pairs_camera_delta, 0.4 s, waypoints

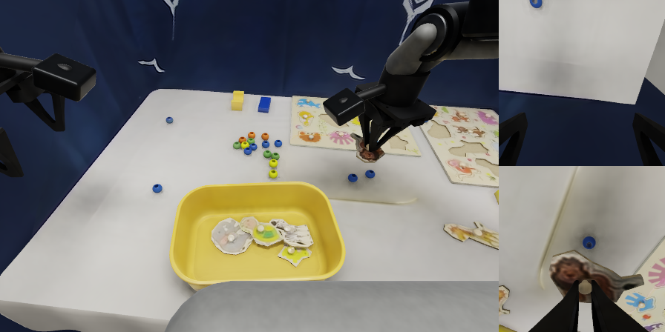R 217 -40 433, 0 71 71, -31 -67 67, 10. L -278 -28 321, 1 72 69, 0 69 -72, 90. Base. Camera 390, 0 -70 -72

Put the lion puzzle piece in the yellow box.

R: position x=-137 y=+60 z=-56 rotation rx=-0.3 ry=-11.5 rz=-11.9 grip=-10 | L: position x=+0 y=+0 z=+0 rotation rx=+0.1 ry=-0.1 rz=+0.0 | base forward=+0 left=+0 turn_left=+0.0
